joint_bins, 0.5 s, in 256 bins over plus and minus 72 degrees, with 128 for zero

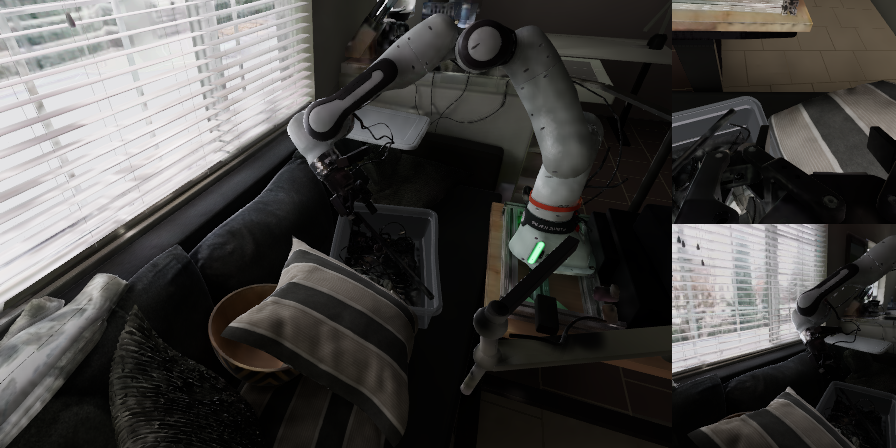R joints -14 39 27 -96 7 89 18, 457 170 434, -72 25 -65, 19 97 16, 88. Camera 219 1042 1080, 29 -75 -59, -93 -36 0

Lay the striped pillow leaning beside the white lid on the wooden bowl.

131 106 148 93 103 159 76 254
